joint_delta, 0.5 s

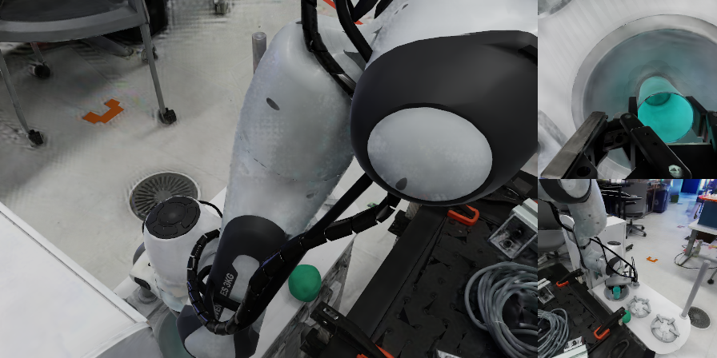R joints 16 80 1 -86 -7 166 -35, 562 177 0, 0 0 -100, -85 53 0, 49. Camera 237 390 813, 42 -53 -74, -78 -62 0

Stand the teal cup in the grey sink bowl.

R494528505540501486493530
